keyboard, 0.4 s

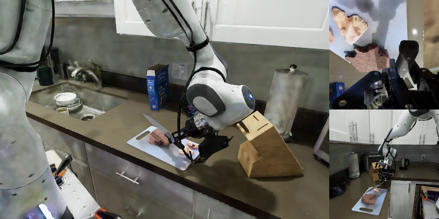R 40 443 638, -54 71 45, -75 -15 -64, 25. Camera 545, 0 44 90, 100 -1 0

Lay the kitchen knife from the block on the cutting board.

> a3 f22 w1 i1 q5 l5 x25
